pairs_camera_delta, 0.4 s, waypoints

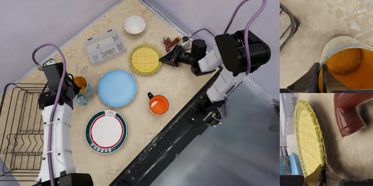R 118 -181 811, -81 -33 49, 43 24 87, 5. L -307 -13 677, -43 -19 88, 73 -64 22, 6. Camera 767, -1 -24 -97

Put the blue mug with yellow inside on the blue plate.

R: position x=+1 y=+1 z=+5 rotation rx=-0.2 ry=-0.1 rz=+0.2 grip=-5 | L: position x=-2 y=-12 z=-26 rotation rx=+2.2 ry=-0.7 rz=+0.2 grip=-6
